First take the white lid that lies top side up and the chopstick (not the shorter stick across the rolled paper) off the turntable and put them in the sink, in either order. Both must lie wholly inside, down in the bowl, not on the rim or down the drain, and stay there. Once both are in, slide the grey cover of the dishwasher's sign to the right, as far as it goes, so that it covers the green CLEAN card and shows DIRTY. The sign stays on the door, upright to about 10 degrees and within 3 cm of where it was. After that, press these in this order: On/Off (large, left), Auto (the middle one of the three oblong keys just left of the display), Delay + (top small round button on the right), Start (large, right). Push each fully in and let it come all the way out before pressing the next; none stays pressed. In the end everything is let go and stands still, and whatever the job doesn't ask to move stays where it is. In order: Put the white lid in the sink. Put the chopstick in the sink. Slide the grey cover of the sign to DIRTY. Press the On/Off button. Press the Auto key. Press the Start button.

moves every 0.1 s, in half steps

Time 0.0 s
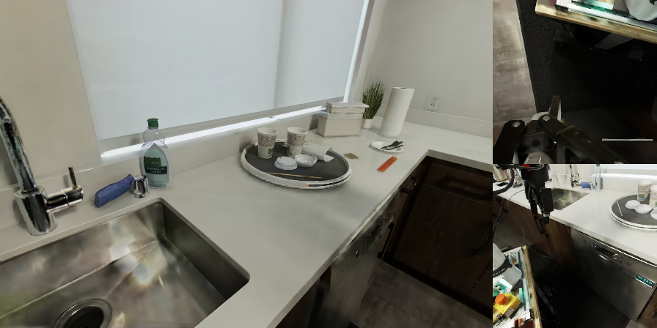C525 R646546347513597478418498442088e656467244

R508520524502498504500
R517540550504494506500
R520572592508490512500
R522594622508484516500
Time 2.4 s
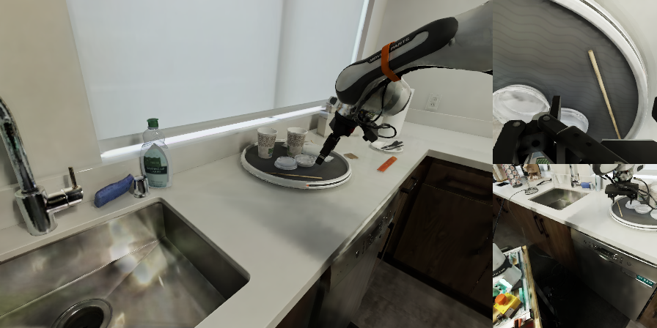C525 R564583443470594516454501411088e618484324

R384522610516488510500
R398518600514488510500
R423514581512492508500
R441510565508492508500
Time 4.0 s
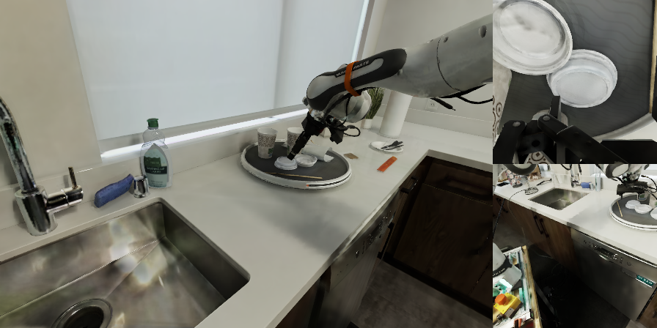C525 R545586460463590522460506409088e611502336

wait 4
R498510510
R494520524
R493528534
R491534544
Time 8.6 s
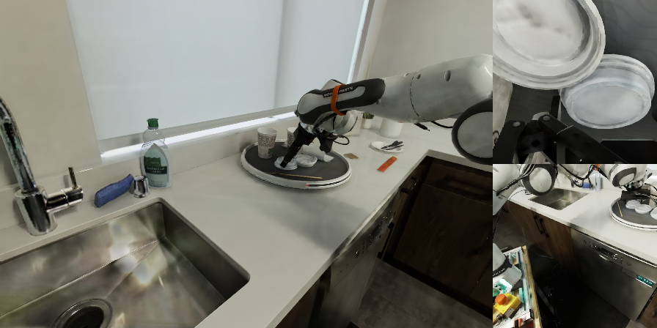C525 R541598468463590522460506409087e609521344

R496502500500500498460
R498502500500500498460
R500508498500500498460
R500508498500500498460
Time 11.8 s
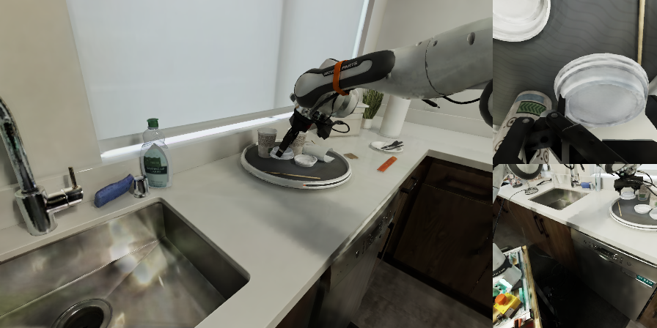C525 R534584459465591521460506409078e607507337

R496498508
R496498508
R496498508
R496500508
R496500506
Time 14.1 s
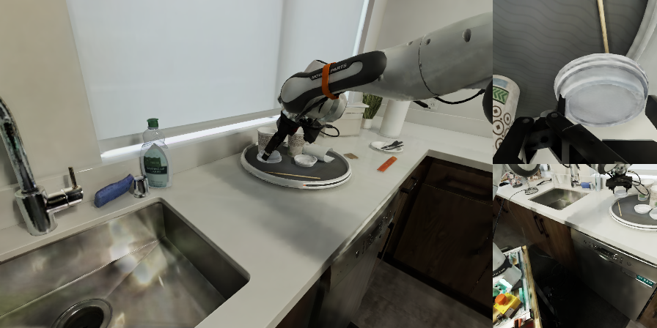C525 R521584451464590522458505410078e602506333

R413488337494524490490
R423488337494524490490
R431488341494526490490
R433490347496526490490
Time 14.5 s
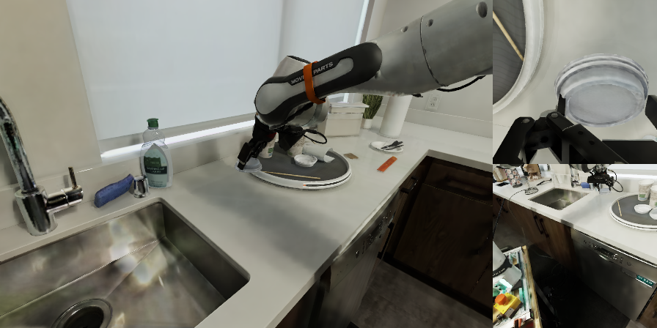C525 R500583426468592523449504414078e594498320

R433492349496526490490
R430492351498526492490
R428492353498526492490
R428492357498526492490
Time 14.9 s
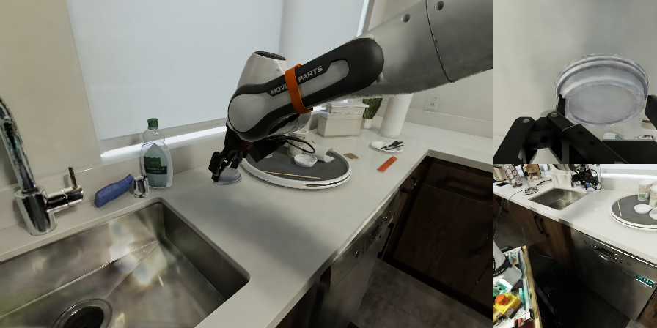C525 R484583404473593524442503419078e587495310

R428492359498526492490
R428492361498526490490
R428496365498528490490
R422498369500528490490
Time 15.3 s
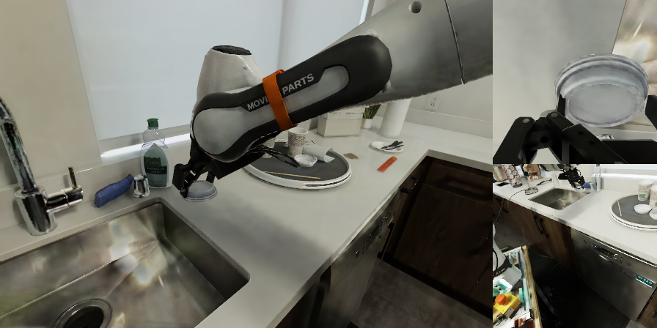C525 R469582381476594524434503425078e581496300

R418520377500526490490
R414542385502526490490
R424582405502524490490
R433614425504522490490
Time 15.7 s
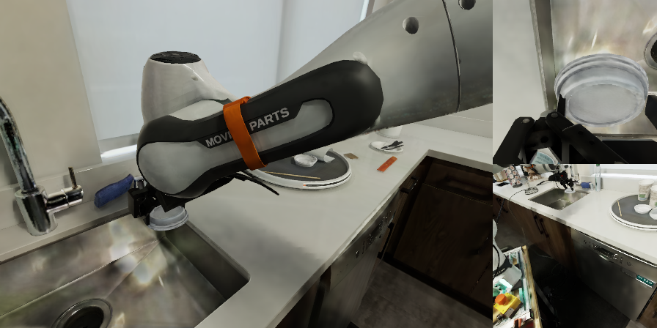C525 R455589360480595524428502430078e574503293

R457644457506518492490
R476662482506514492490
R490668502506510496490
R492666514508508498490
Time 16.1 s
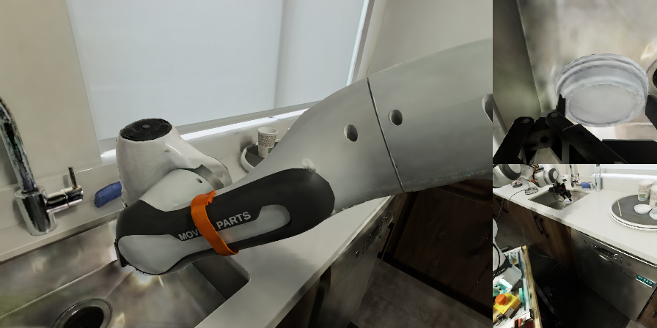C525 R451611354485596524426505433078e568517292

R494652516506508500490
R494638516506506502490
R492610514504506502490
R490590512504506504490
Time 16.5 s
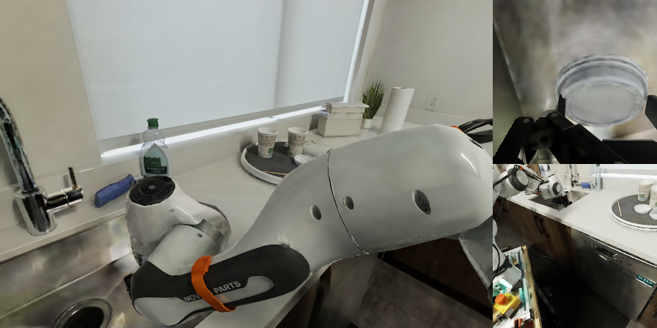C525 R452636355486596526425507434078e564532294

R488562510502506504490
R488544510502504504490
R490522508
R492508508
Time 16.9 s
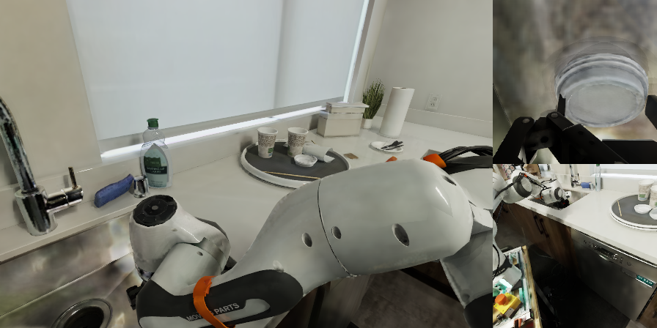C525 R452644355486595526425507434078e564540295

R494498508502504502514
R496496506502506500511
R498496506502506500511
R500498504502504500505
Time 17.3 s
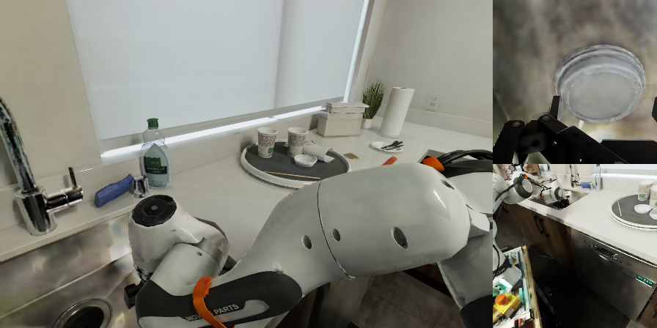C525 R450644356484595527424506435088e564541295

R504500502
R506500500
R504500500
R504500500
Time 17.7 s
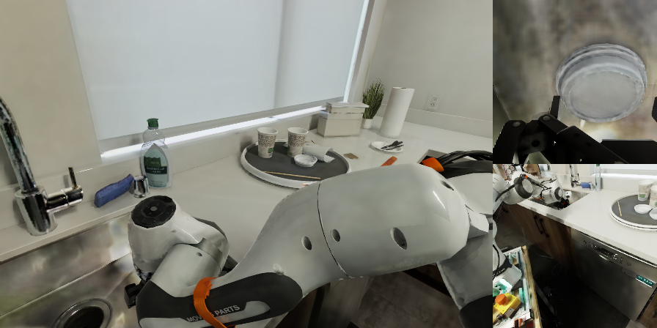C525 R450644356485595528424506436088e564541295

R504500498
R504500498
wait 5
R502470500
R502442500
R502390500
R506350498
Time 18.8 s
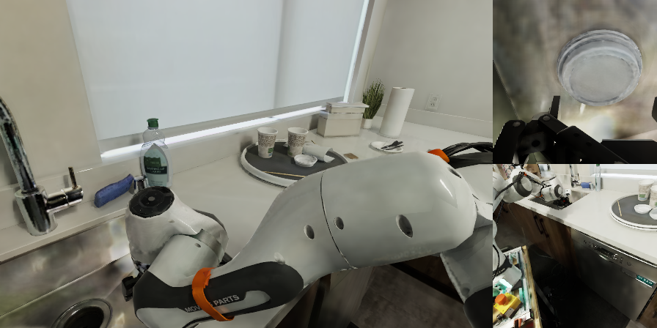C525 R449636357484595528423506436088e565537295

R512320492
R518306488
R532308493496496494500
R544316501496492492500
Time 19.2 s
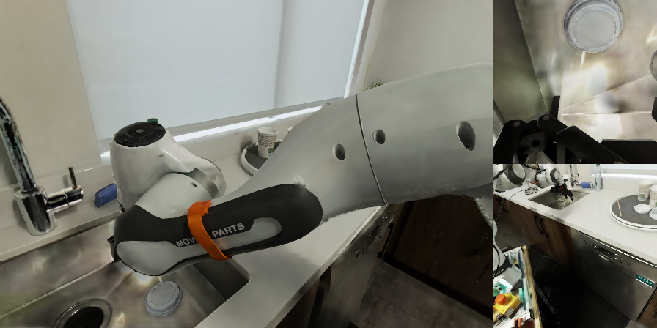C525 R448608358484595528423506437088e567521294

R570336527496486488493
R593354548494480486493
R619392576492474486487
R638422594490470484493
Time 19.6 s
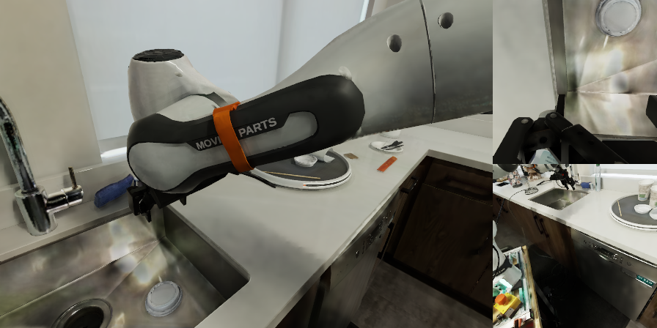C525 R459585368487596526428509431076e574506297

R650460600488466484487
R652484599486464484493
R650498596484462486486
R646504594484462488492
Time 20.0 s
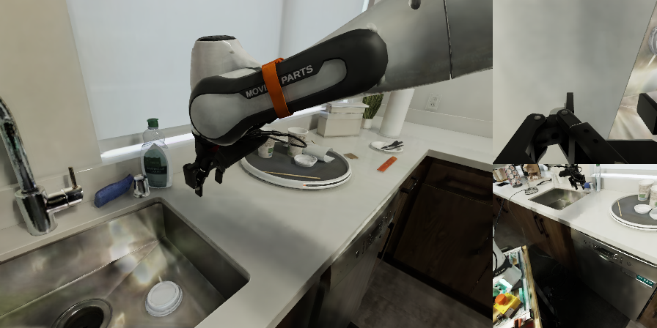C525 R478581385492597521439512422064e582497304

R642502592482462490486
R638500592482462492493
R634498592482462494487
R632498594482464494492
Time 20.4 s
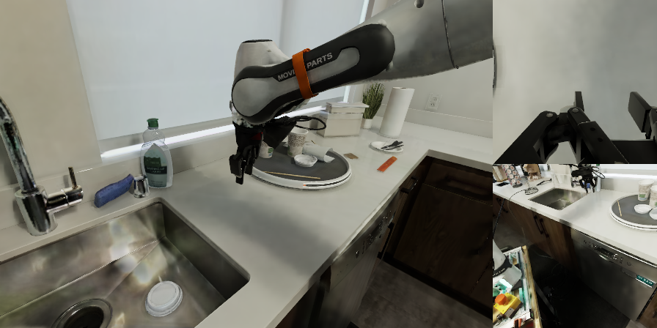C525 R504582405498599513456511411045e591494314

R628498596482464496486
R624498600482464496492
R618500606484466498489
R612506612486468500495
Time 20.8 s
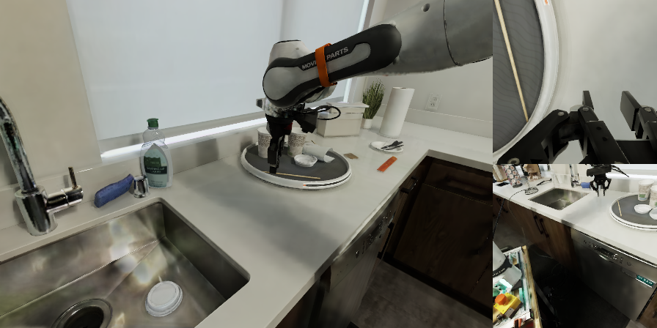C525 R527582421502600505471506405031e598495322

R600516612488474502494
R592524610492480504500
R572528597494486506500
R557528585496490508500
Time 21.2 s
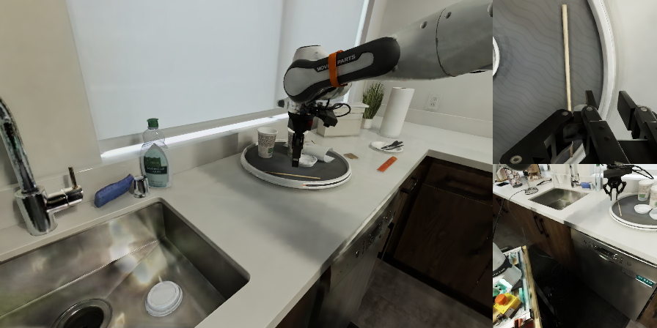C525 R546584436504600502478502402027e603501331

R535522563496492508500
R519516550498492508500
R499510532498494508500
R484506518500494508500
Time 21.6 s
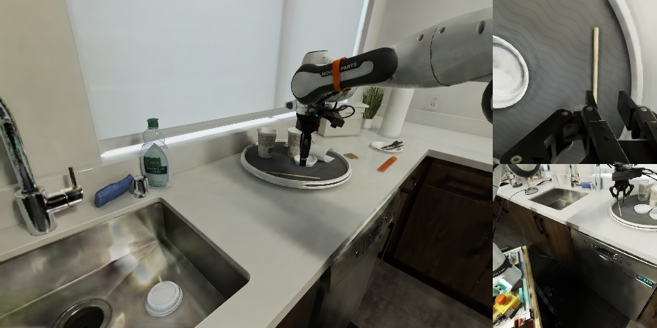C525 R552586443504600501479502402027e605506335

R478504510500496508500
R478502506500496508500
R480502506500496506500
R482504506500496506500
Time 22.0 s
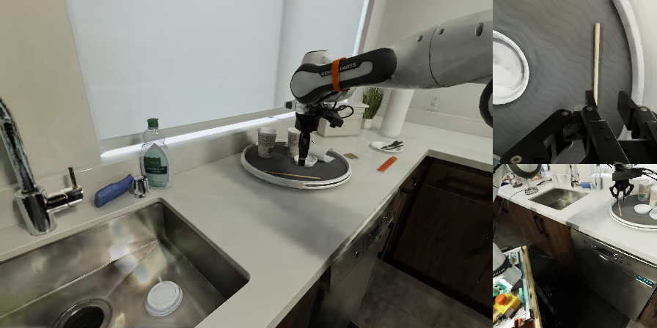C525 R551586443502600501480501402027e605507336

R486504506500496506500
R492504506
R498502506
R502500506
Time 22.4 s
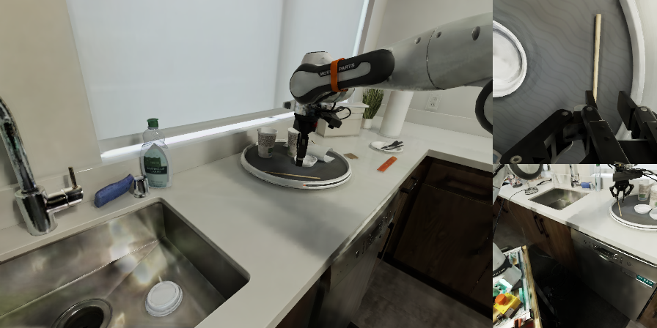C525 R549587443500600500482500402027e605508336

R502500504
hold
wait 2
R500522502
R500546502
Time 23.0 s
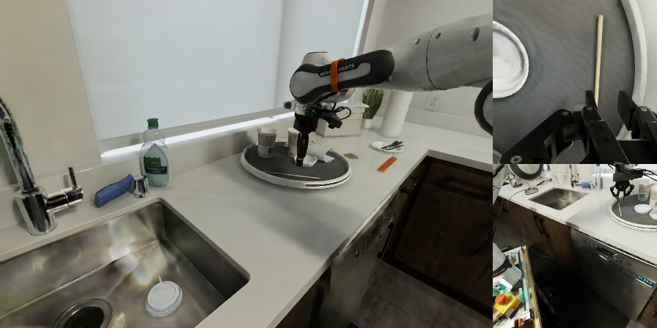C525 R550587444500600501482501402027e605508337

R500564502
R500572500
R502562498
R500548496
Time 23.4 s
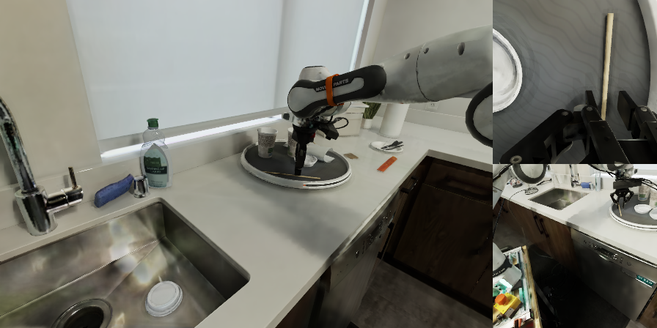C525 R550596445500600501481501402027e604511338

R500530496
R500518494
R500510494
R500508494
R500508494
R500508494
R500508494
R500508494
R500508492
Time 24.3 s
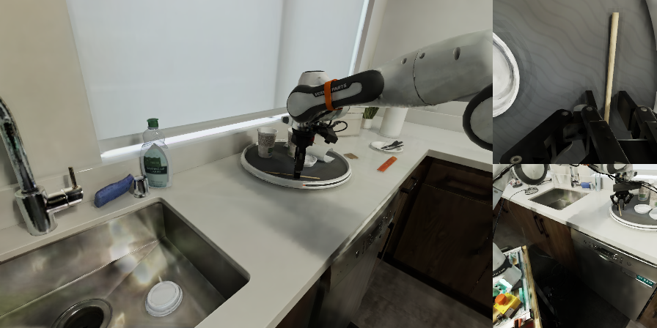C525 R549599445500600501481501402027e604512338

R502508492
R504508492
R504508492
R504508492498498498473
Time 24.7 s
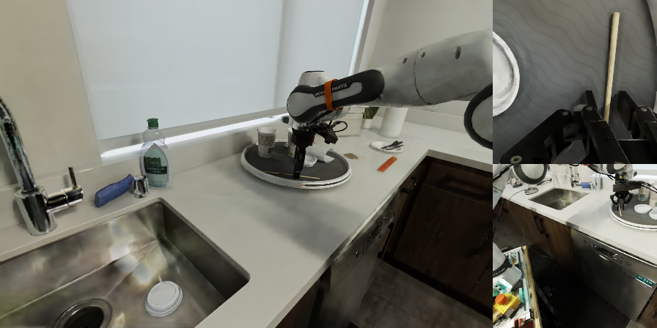C525 R549599445500600502481502402026e604512338

R504508492498498498473
R504508492498498498476
R506508494498500498486
R506506494498500498495
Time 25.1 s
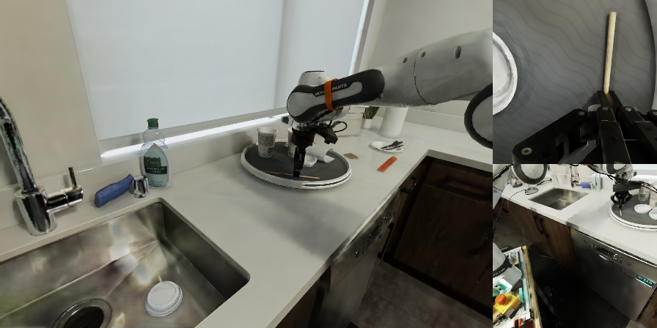C525 R549599445500600501482501402004e604512338

R506506494
R506506494
R506506494
R506506494
R506506494
R506506494
R506506494
R506506494
R506506494
R506490494
R508474494
R510444494
R512416494
R512404492
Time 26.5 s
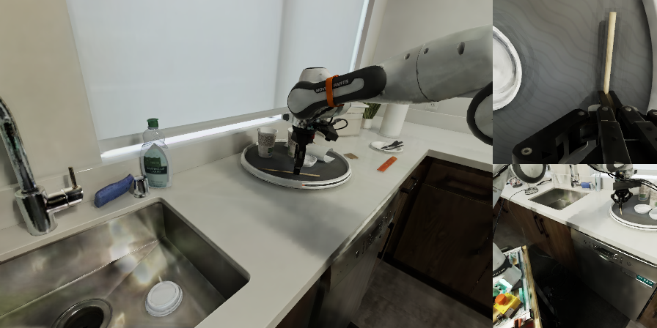C525 R549595445499600502482502402004e604510337

R514402492
R514428492
R512454492
R512474494
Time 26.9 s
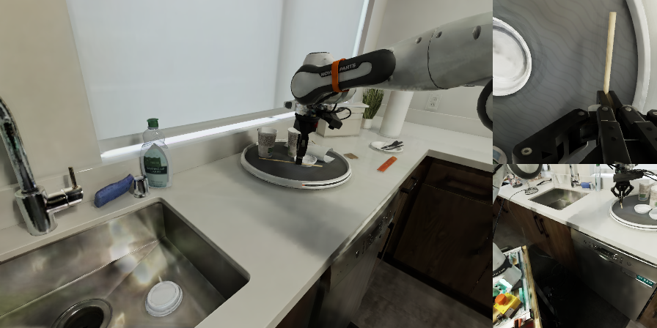C525 R549587444498600502482502402004e605507336

R510482494
R510482494
R510482496
R508484498
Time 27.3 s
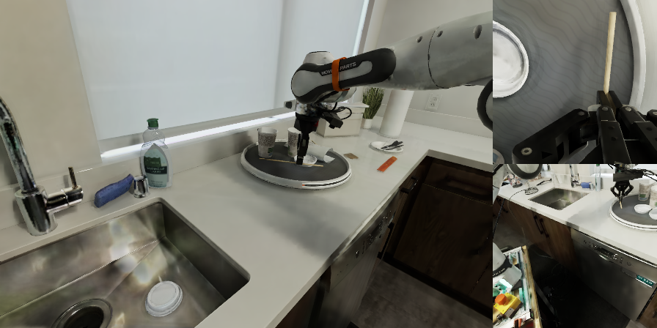C525 R550586444499600500482500402004e605507336

R508486502
R504492502
R502498502
hold
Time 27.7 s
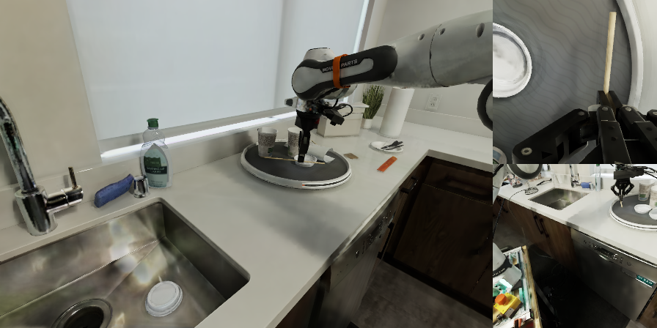C525 R551584444500600500482500402004e606507336

hold
hold
R498504500
R498504500
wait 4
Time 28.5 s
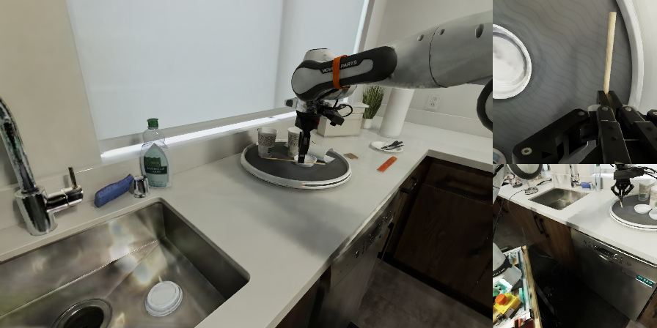C525 R551585444501600500482500402004e605507336

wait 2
R486498486502496500497
R474498472502492500497
R447498439502484500497
R428494409502478500497
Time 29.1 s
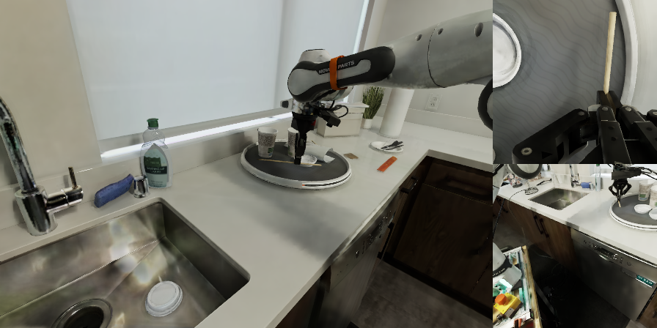C525 R546586440501600500486500401004e604506335

R412490377500472500497
R406486358500466500497
R405484350500464500497
R409486347500464500497
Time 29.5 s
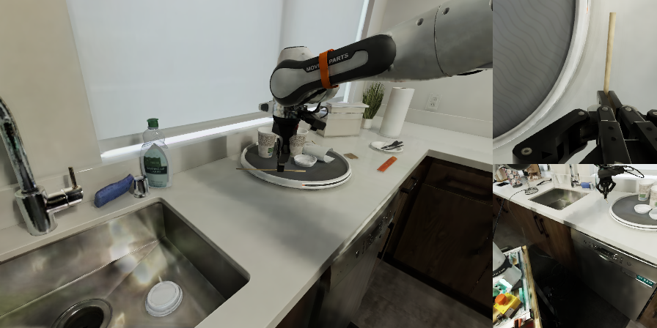C525 R528585421501600500501500400004e600499327

R411488347500464502497
R414490351502462502497
R416492353502462502497
R416492355502462500497
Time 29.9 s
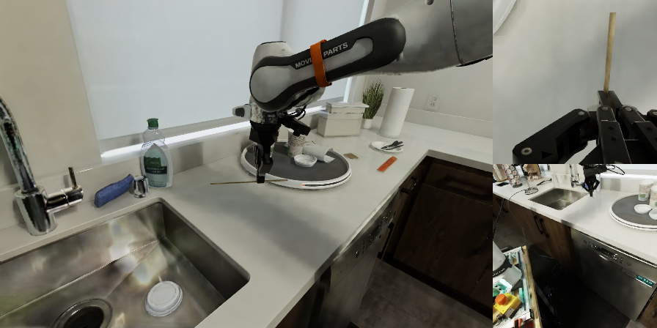C525 R511584400501600499519499402004e596493318

R414492355502462500497
R412490359502462502497
R410492361502464502497
R408492366502464502497
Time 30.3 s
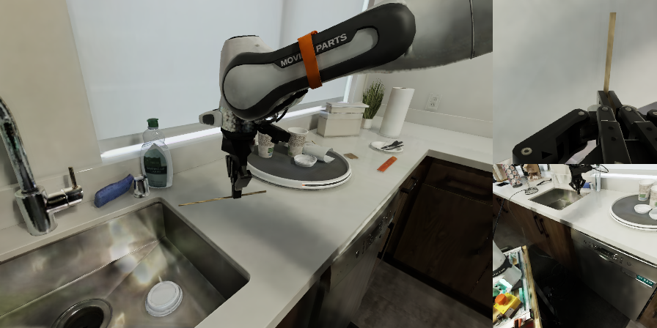C525 R495583377501600499536499407004e592492312

R408492368502464502497
R404492368502462502497
R400498372502462502497
R396506374500462500497
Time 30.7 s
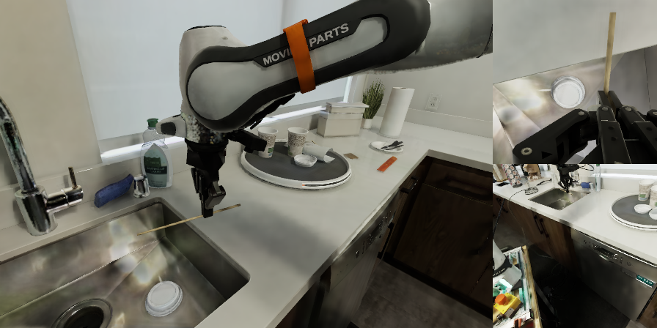C525 R479582356500600500552500415004e587493306

R396534380500464498497
R398560386500466498497
R412600407500470498497
R427632425500474498497
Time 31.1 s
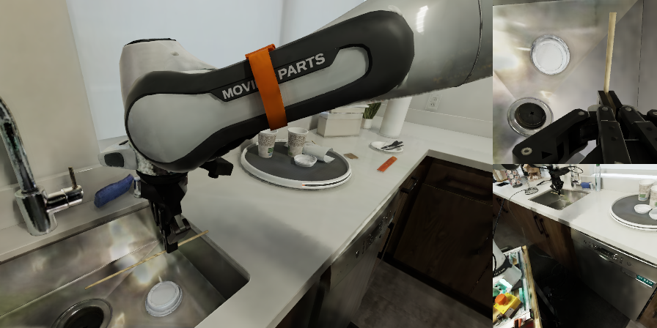C525 R466590337501600500565499424004e579501302

R447658459500482500497
R460672483500488502497
R474676498500492504497
R480674506500494504497
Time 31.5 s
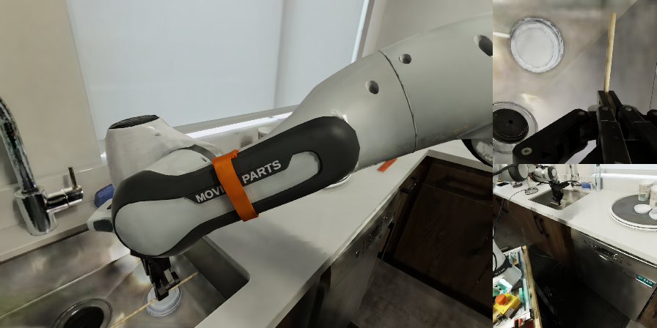C525 R462616332502600499569498427004e572514302

R484658506500496504497
R484642508502496504497
R484616510502496506497
R482594510502496506497
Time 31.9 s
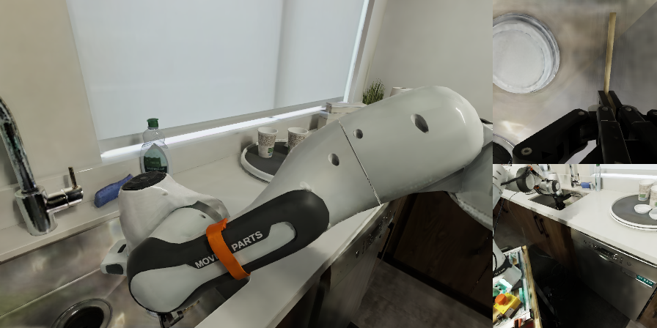C525 R462638332502600498569497427004e569526303

R484568508504496504497
R484550508504496504497
R484528506504496504497
R484514504504496504497
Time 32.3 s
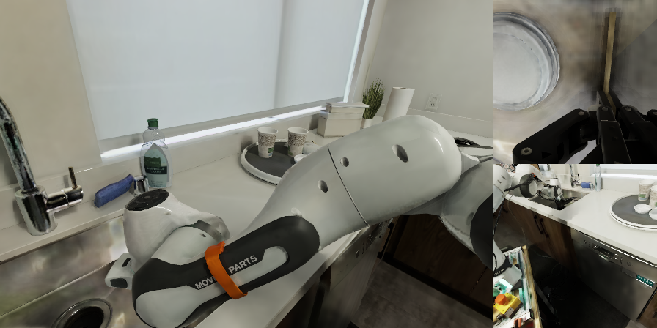C525 R462646332502600498569497427004e568533303

R486506504504496504519
R486502504504496504519
R488502504504496504517
R490502502504496504508
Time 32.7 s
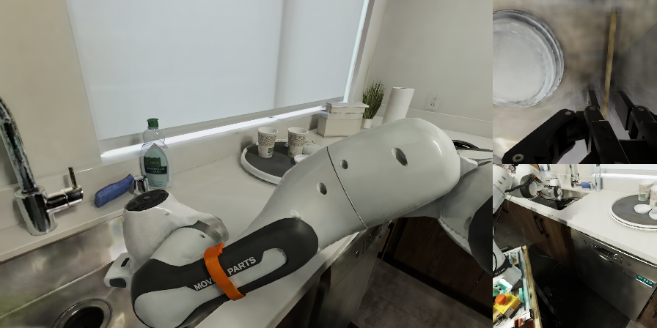C525 R461646333501600499569499427023e567534303

R494504502
R496504500
hold
hold
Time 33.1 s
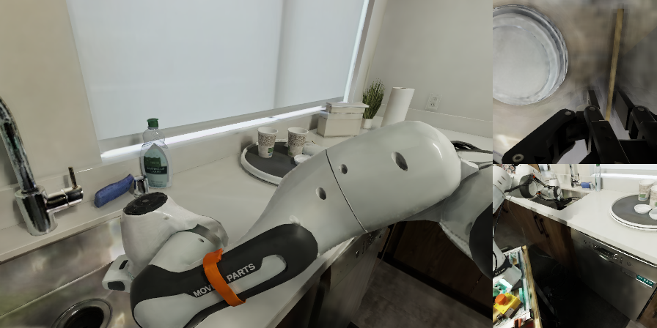C525 R460646333500600501570500429023e567534302

hold
hold
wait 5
R502470498
R502444498
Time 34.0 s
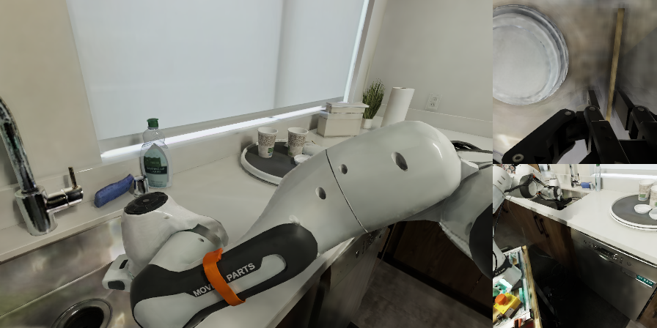C525 R460646333499600500570501428023e567533302

R502392500
R508350498
R518318494498498494500
R528304490496498492500
